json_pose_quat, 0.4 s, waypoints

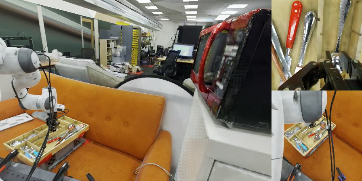R 571 314 148, -6 3 -100, 18 98 2, 22. Camera -134 -465 838, 92 19 -35, 22 -97 6
{"arm": {"position": [0.571, 0.314, 0.148], "rotation": [0.029, -0.090, -0.995, -0.012], "gripper": 0.022}}

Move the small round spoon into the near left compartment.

{"arm": {"position": [0.555, 0.323, 0.160], "rotation": [0.027, -0.097, -0.995, -0.009]}}
